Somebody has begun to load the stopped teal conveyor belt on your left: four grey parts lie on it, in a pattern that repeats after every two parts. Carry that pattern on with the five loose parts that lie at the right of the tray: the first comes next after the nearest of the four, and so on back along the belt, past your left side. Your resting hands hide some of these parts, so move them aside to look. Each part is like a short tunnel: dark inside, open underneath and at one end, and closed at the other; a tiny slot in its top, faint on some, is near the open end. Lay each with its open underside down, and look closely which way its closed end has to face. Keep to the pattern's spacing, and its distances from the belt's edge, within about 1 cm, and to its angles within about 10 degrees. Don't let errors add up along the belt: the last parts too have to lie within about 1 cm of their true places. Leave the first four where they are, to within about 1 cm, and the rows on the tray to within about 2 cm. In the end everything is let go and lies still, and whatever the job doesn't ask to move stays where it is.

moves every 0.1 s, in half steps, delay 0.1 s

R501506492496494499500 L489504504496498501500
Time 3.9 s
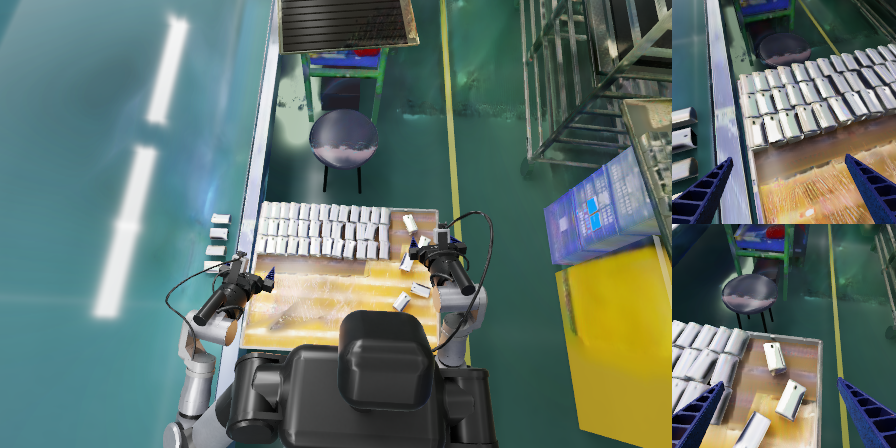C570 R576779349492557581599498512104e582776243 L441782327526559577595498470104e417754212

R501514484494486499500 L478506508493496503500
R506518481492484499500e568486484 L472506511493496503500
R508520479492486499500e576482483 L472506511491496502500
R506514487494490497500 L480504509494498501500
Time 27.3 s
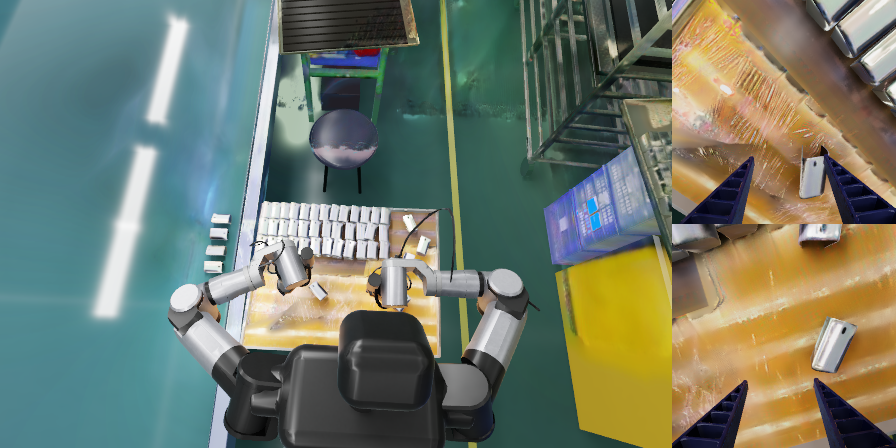C570 R543810304504600509594500466061e604730293 L470810316494600505570500572065e415736284

R525502496496514501500 L528502493498502498500e511490516
R521504496496514501500 L525504494498504498500
R521504496496512501500 L525504494
R519502495498512502500 L523504494496502497500
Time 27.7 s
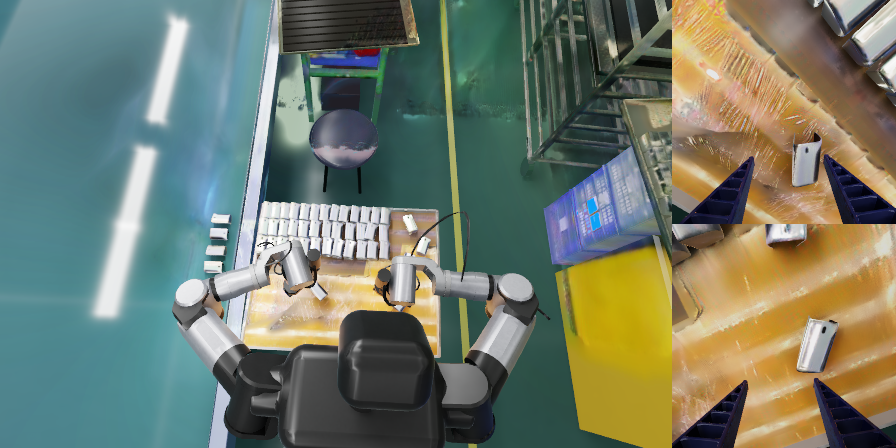C570 R548811303503600506590499457061e609729290 L475810314496600504571500571065e417735287

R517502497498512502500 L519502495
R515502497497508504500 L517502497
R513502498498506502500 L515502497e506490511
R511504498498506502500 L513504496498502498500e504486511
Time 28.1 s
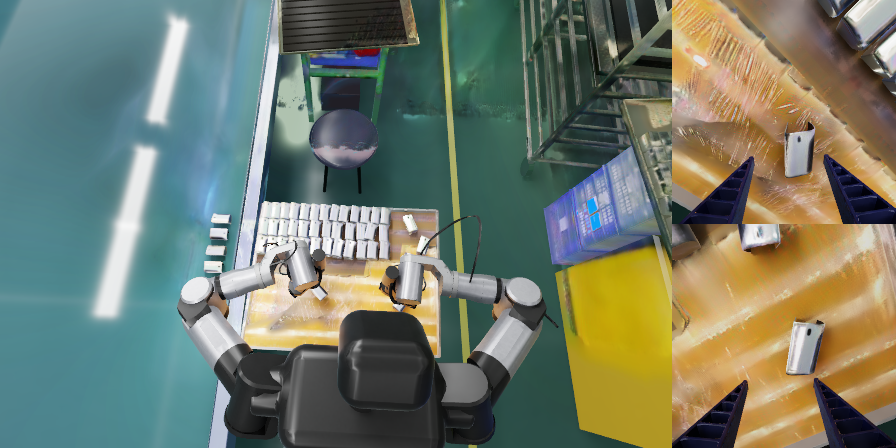C570 R552811303502600504587500450061e613729287 L480811313497600502571500570065e420736288

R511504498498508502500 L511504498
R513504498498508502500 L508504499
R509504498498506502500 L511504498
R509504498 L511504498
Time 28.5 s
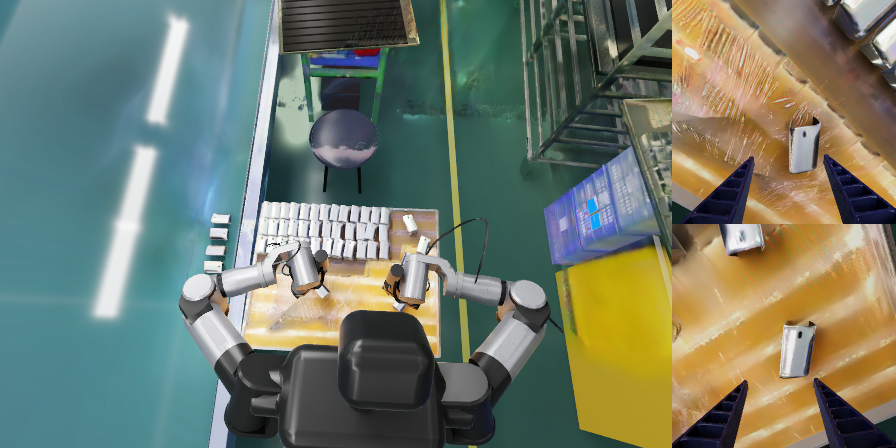C570 R554812302502600502584500446061e615728285 L481812313498600502572500570065e421735290

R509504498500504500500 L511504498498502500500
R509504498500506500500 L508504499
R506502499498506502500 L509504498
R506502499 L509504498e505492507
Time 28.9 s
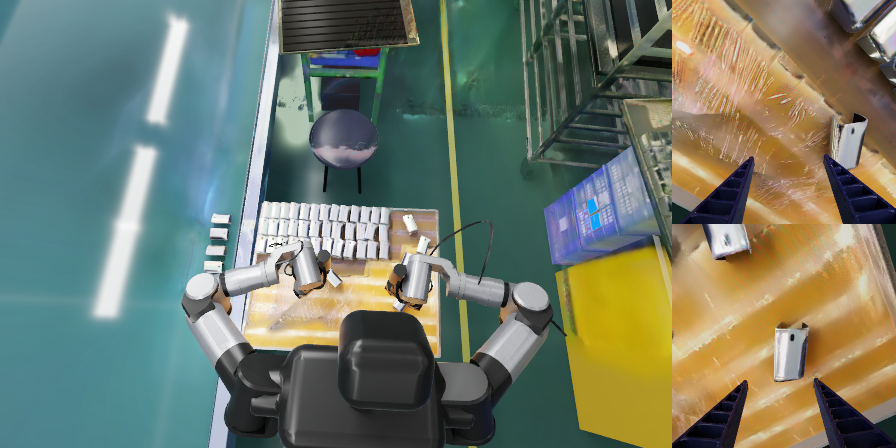C570 R556813302502600501582499443061e616728284 L483812312499600501572500569065e422736290

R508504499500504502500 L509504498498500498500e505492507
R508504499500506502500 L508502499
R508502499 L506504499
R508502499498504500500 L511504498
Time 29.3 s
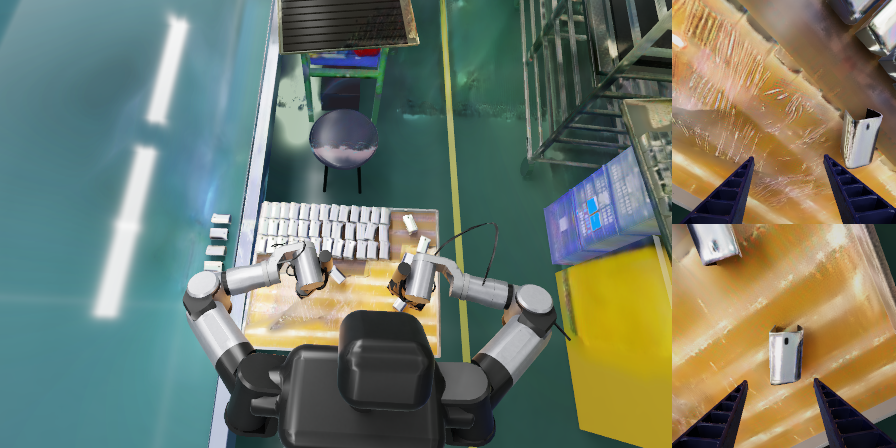C570 R557813302501600501580500440061e618728283 L485813312500600500572500569065e423735291

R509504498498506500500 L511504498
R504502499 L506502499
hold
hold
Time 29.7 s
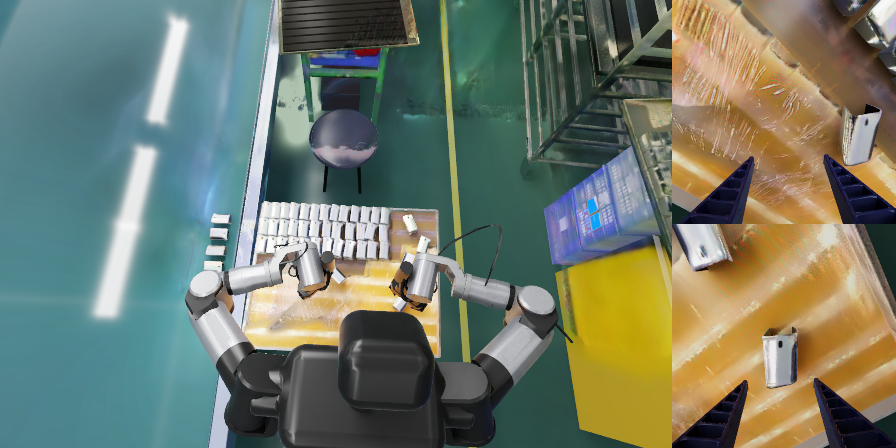C570 R559814302501600500579499438061e619728282 L486813312500600500572500569065e424736292

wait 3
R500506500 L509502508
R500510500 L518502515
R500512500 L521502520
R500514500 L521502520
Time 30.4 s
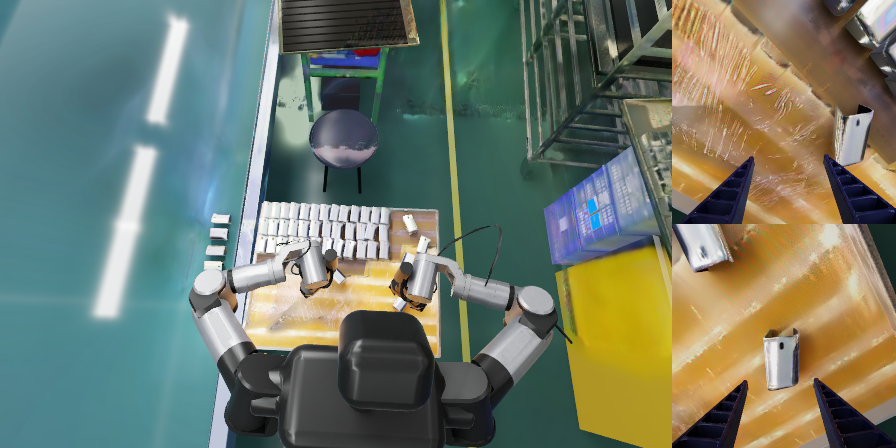C570 R558814302501600500578500438061e619728282 L489814314500600500572500569065e427737293

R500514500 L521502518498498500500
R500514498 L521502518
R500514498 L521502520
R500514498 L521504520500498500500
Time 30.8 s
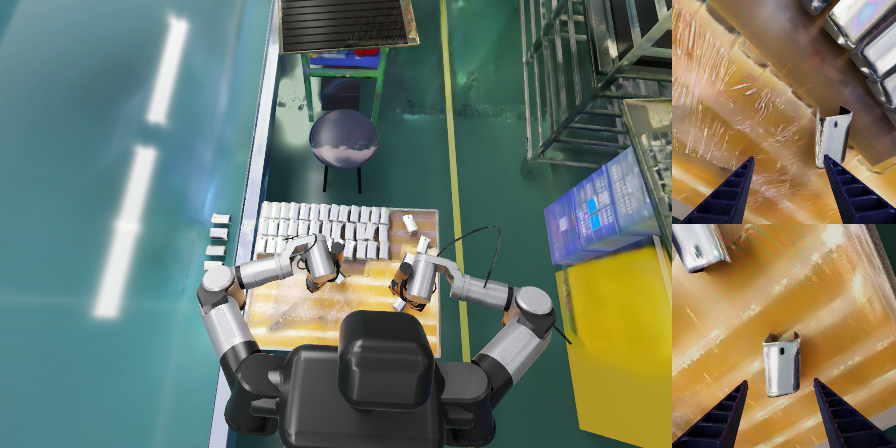C570 R559817302501600500578500438061e618730282 L493814318500600500571500570065e432737296

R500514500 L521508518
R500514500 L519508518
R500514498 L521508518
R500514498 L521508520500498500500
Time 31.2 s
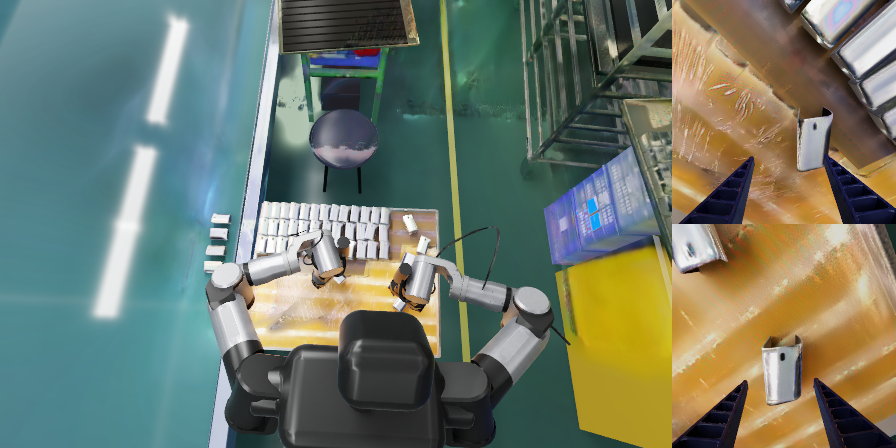C570 R559820302501600500578500438061e618731282 L497816321500600500570501571065e437738298

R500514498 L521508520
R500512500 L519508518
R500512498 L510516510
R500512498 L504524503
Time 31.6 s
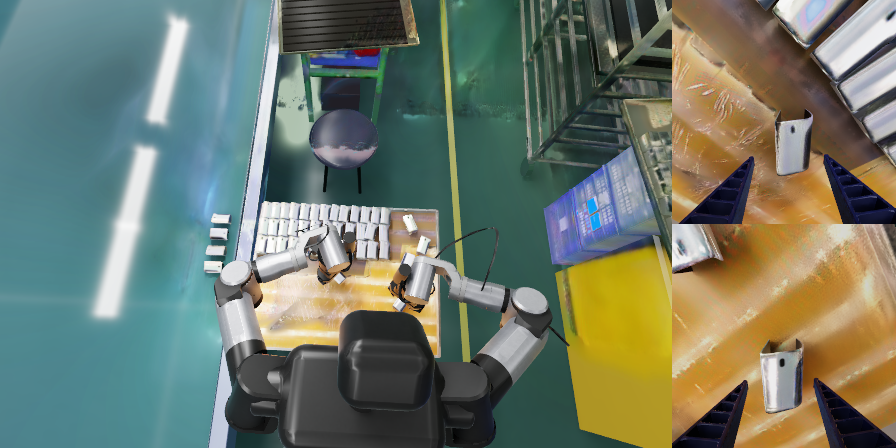C570 R559822302501600500578500438061e618732281 L501817325499600500570501572065e441739299

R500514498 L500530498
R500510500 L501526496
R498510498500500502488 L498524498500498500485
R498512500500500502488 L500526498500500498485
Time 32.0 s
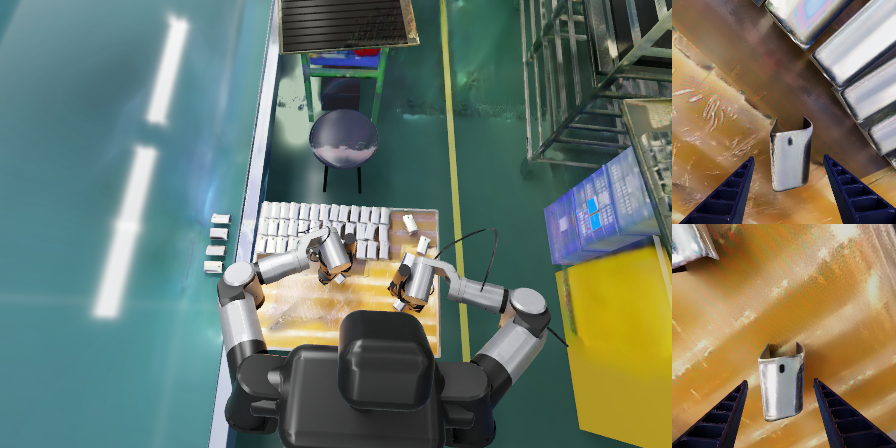C570 R558824302500600500578500438059e617733281 L501822325499600500570500572062e443741299

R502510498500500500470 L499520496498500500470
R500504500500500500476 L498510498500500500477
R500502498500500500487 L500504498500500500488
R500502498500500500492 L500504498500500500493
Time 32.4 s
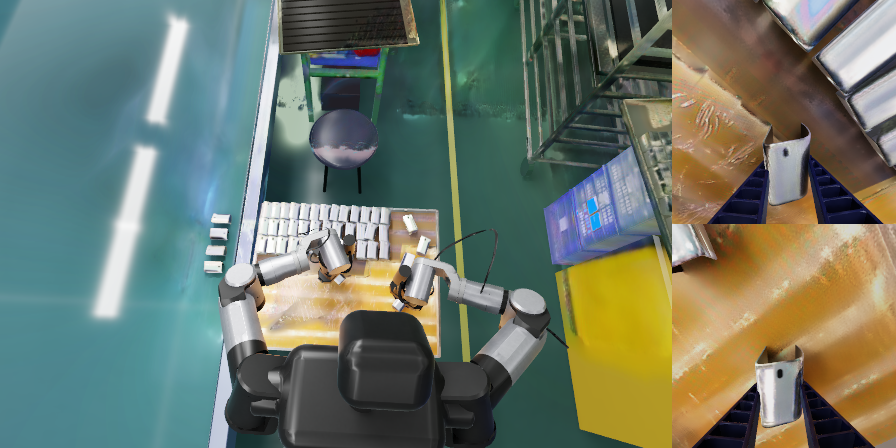C570 R559825302500600500578500438036e617734281 L501825326500600500570500572035e443742298

R500490498500500500492 L501492496498500500493
R500478498500500500492 L501478496498500500493
R500470500 L500470500
R500472502 L501470504
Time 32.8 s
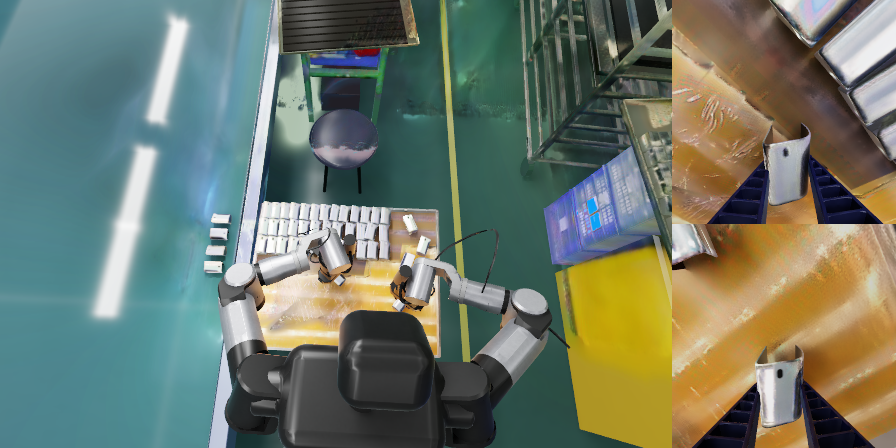C570 R559823302500600500578500438036e618733281 L501823325499600499570501572035e443741298

R500472502 L502472502
R502470502 L502470500
R501468504e502496498 L500468502
R502468502e502496498 L500468502
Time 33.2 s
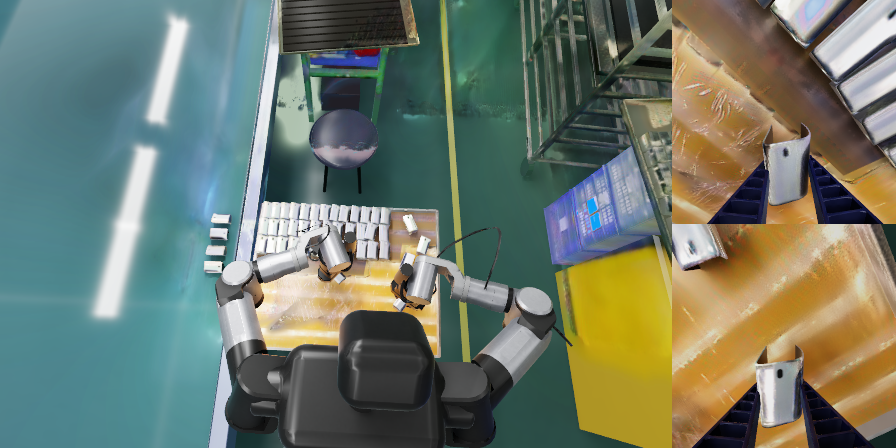C570 R559817302500600500578500438036e619730281 L501817325499600499569501572035e442739299

R498470500 L500468502
R500470500 L502468500
R502476502 L502476502
R502488502 L502488502
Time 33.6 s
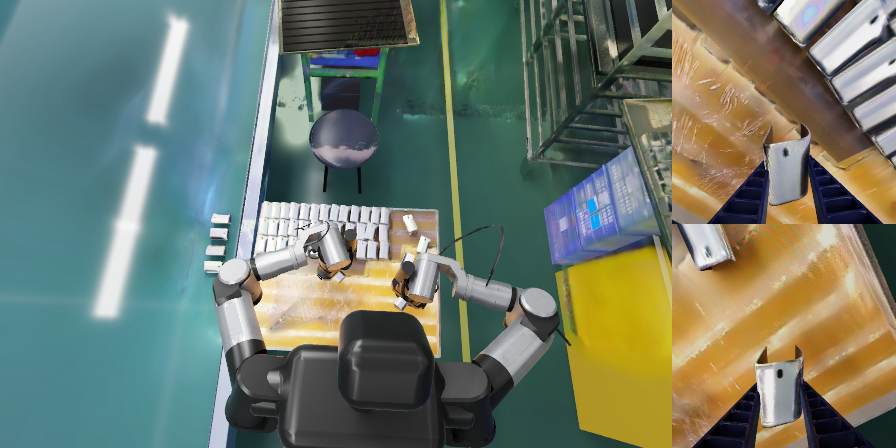C570 R558811302500600500578500438036e620728281 L501811325499600499570501572035e441737300

L500496500
hold
hold
R494500499498502500490 L488498500500498498490
R488500500500506500490 L476498500500496498490
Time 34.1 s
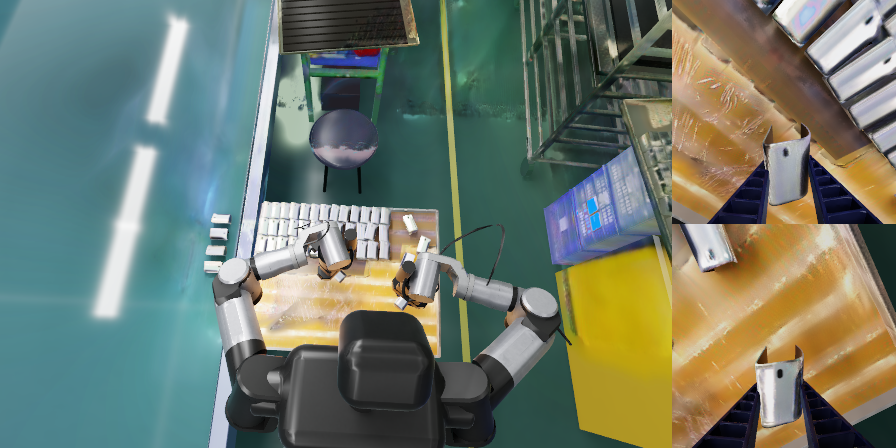C570 R558810302500600500578500437036e619728281 L501810325500600500569501572035e440736300

R484500499500506500490 L470500497500494500490
R484500499500506500490 L472500495500494500504
R482500499500506500490 L472500495
R484500499500506498490 L472502495500496498490
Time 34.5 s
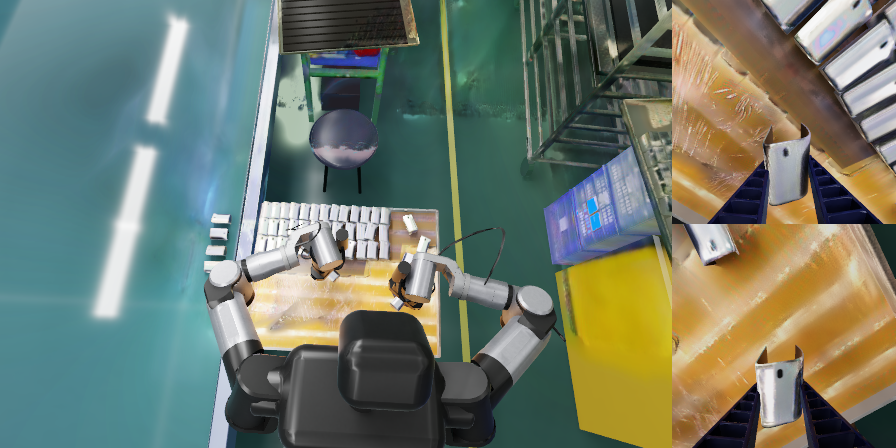C570 R555810301499600500575500434035e618729283 L495810325499600500567500574035e435735299

R484500499500506498490 L472500497500494498490
R490500500 L480500496498496500504e480486496
R492500501500504500490 L482500497498496500500e482486497
R488502500500508500490 L476500500500496500490
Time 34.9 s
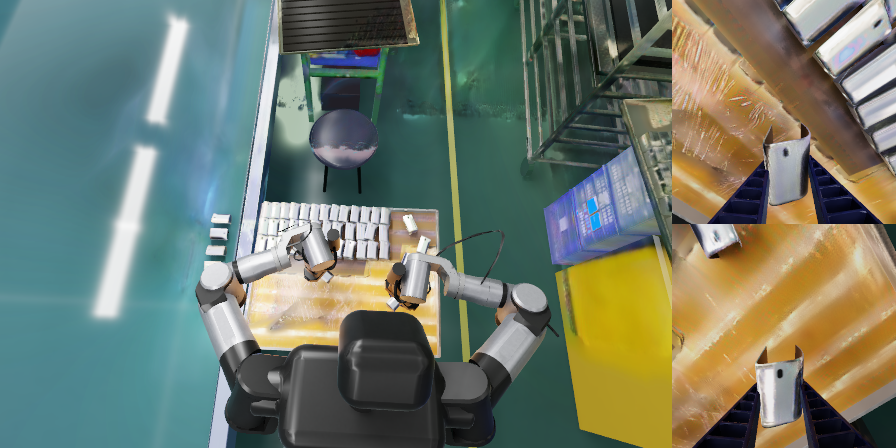C570 R552810301500600500572500431035e615730284 L490810324500600500564501577035e430734297

R484502499500508500490 L470502497500496500490
R484500499500506500490 L472502495500496498504
R486500499500506500490 L472500495500494498500
R486500499500506500490 L472500495500494500490
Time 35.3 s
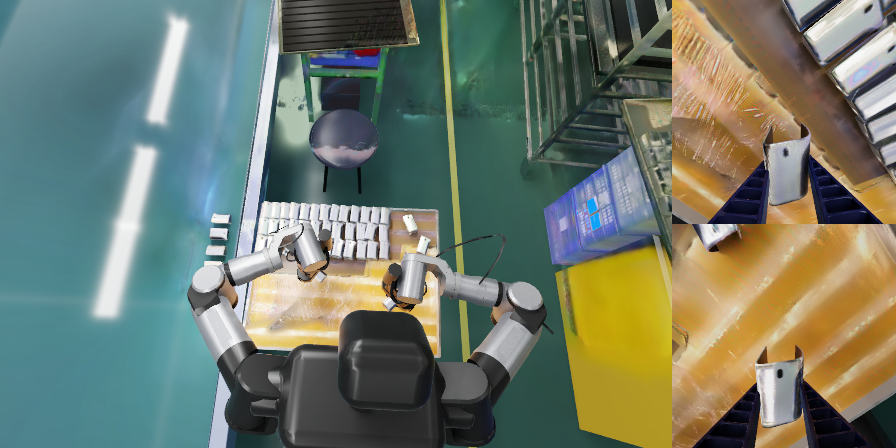C570 R549810301500600499568500427035e613732286 L484810324500600500562500579035e426732295

R484500501500506498490 L472502497
R487500502 L482502497500498498504
R490502500502504500490 L480500496500496498500
R490502500502508500490 L476500496500496500490
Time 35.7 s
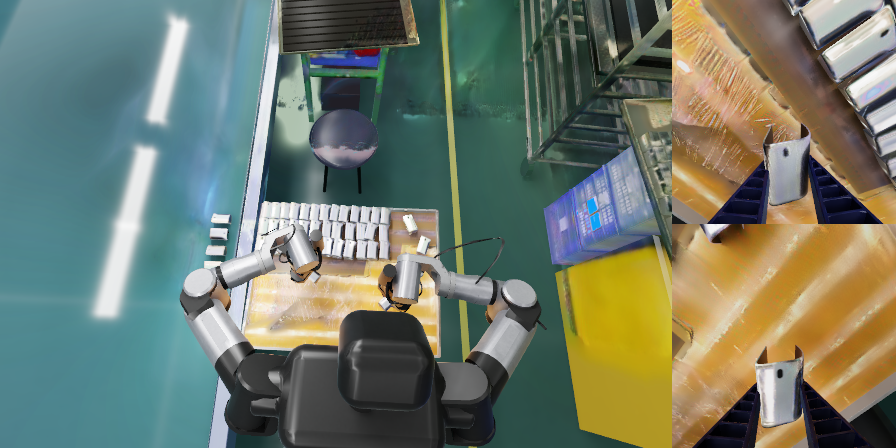C570 R546810301500600500565500424035e611733287 L479810324500600500559500580035e422731292

R483502495500506500490 L472500497498494500490
R482500497498506500490 L474500495498494498504
R484500499500506500490 L472500497
R486500499500508500490 L472502497500496500490
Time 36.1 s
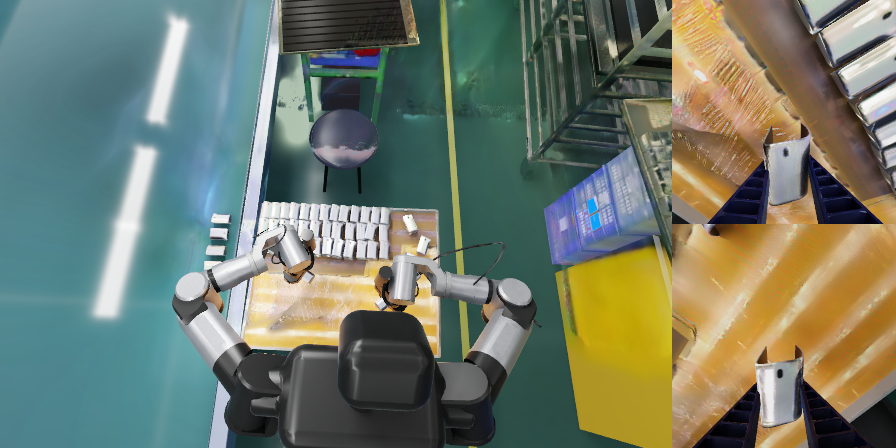C570 R543810300500600500561500421035e609734288 L473810323500600500556500583035e418730290

R484500499500506500490 L472502497
R490500500 L480500496500496500504
R490500500500504500490 L480500496500496498500
R488502500500508498490 L476500496500496498490
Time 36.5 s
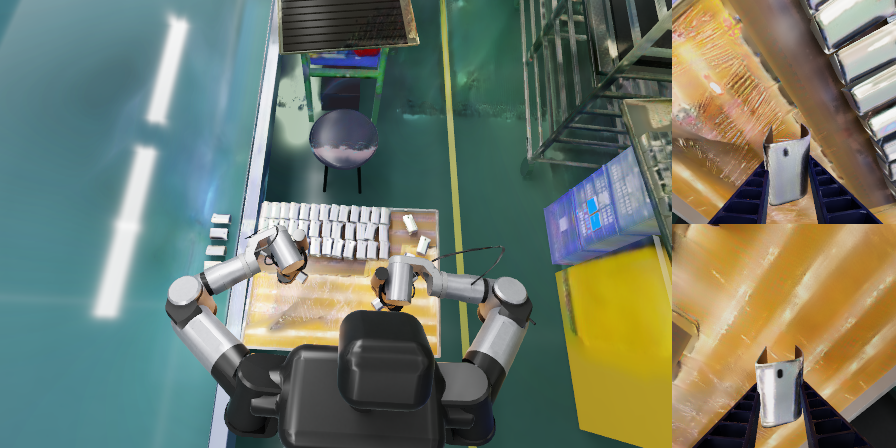C570 R540810300500600499558500418035e606735289 L468810323499600500554500584035e414728287

R484502499500508498490 L470502497500496500490
R484500499500506500490 L472500497500496500504
R484500499500506500490e488492510 L472500497500494500500
R484500499502506500490e488490512 L472500495500494498490
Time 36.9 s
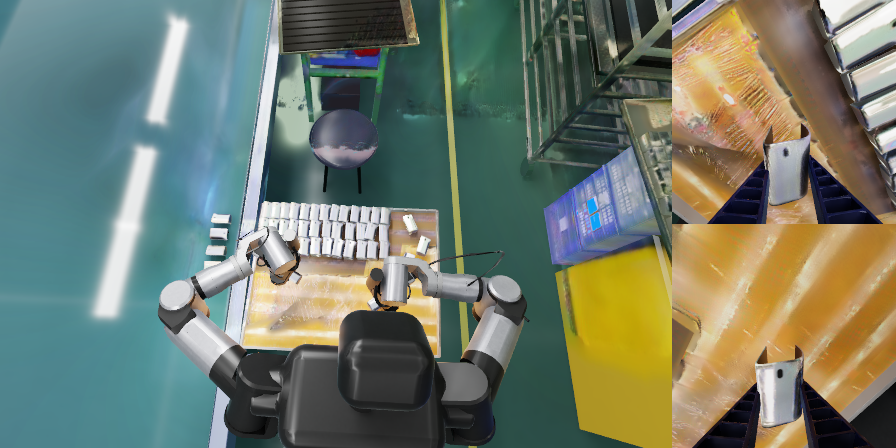C570 R537810299500600499553499415035e604736290 L462810322499600500551500586035e411727284

R484500499500506500490 L472502495e484502479
R488500500 L480502496500498500504e490504486
R488502500500504500490 L480500496498496500500
R486502497500506500490 L474500497500496500490
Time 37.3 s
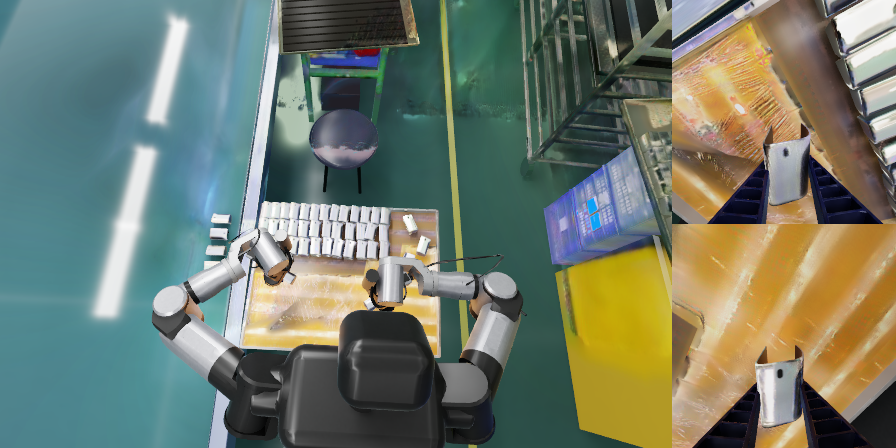C570 R534810299500600499550500413035e601736292 L458810322500600500548500587035e408726281

R486500497500506500490 L468502498500494500490
R486500499500506498490 L470500497500494500504
R484500501500508498490 L472500499
R484500501502508500490 L472500497500496500490
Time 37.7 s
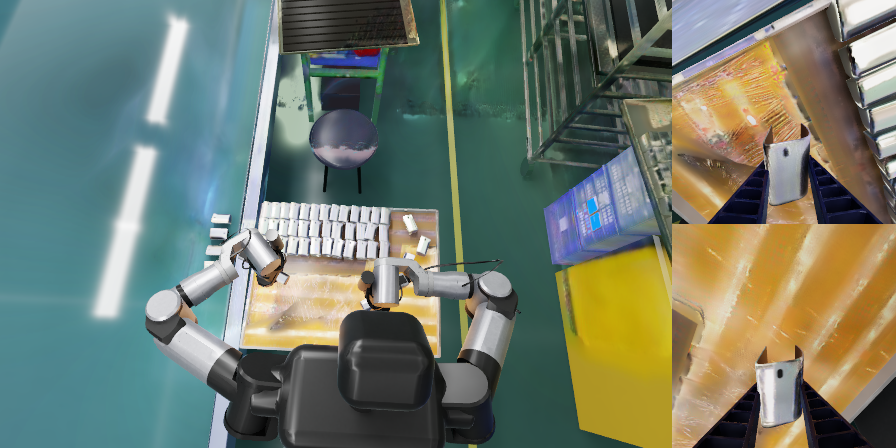C570 R531810299500600499545499411035e599736293 L452810321500600500545500589035e405724278

R486502499502506500490e488490510 L470502497500494500490
R490502498e490488510 L478502498500496500504
R488500500500504500490 L478500498500496498500
R484500499500508500490 L474500497500496498490
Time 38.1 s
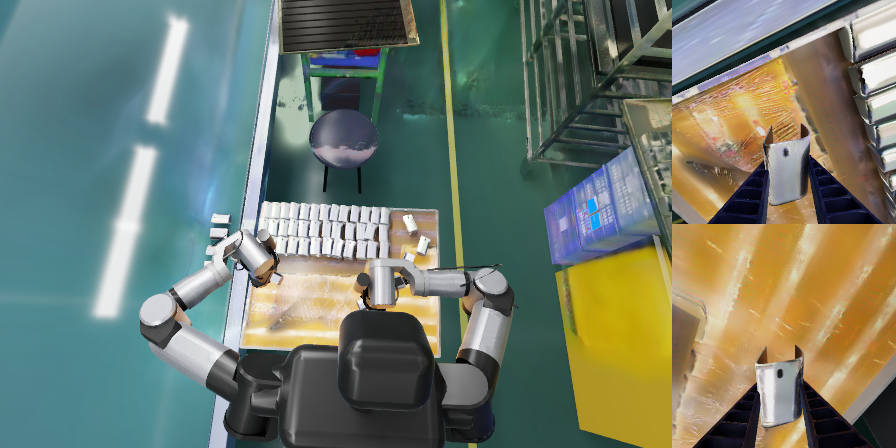C570 R528810299500600500541500409035e596736294 L447810321500600500542500591035e403722275

R482500497500506500490 L468502498500494500490
R486500499500506500490 L472502497500494500504
R486502499500506500490 L470500499
R484500501500506498490 L470500499500496500490
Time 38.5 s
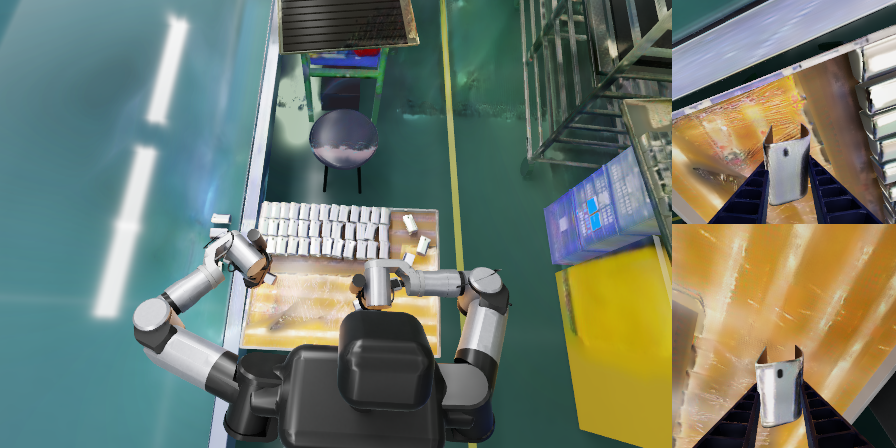C570 R525810298500600500536500407035e593736295 L441810320500600500539500592035e401720272

R484500501500506498490e482492511 L470500499500494500490
R490500500e490490508 L478500498500496500504
R490502498500504500490 L478500498500496500500
R484502497500508500490 L474502497500496500490e493500484
